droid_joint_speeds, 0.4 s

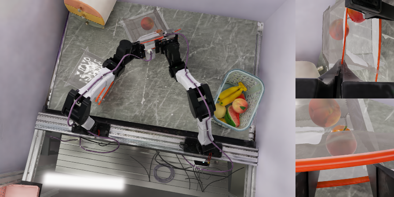R joints 31 127 81 29 3 1, 535 0 94, 85 44 -28, 45 -89 0, 74. L joints -24 94 66 1 7 56, 456 115 184, 76 -47 -45, -63 -35 -70, 2. Camera -52 -11 1371, 19 3 -98, 17 -99 0

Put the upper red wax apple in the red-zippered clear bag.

[0.01, -0.23, -0.19, -0.04, 0.01, 0.00, 0.19, 0.00, 0.00, 0.00, 0.00, 0.00, 0.00, 1.00]
